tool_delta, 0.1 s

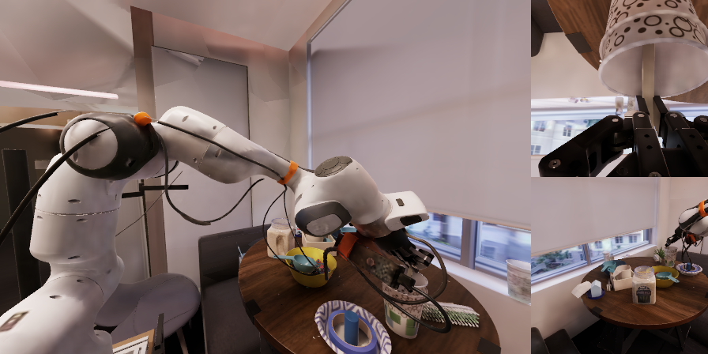R 354 249 396, 66 72 21, -30 0 95, 10. Camera 401, 0 7 100, 100 2 0

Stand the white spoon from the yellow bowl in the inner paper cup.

R500500500500500500513
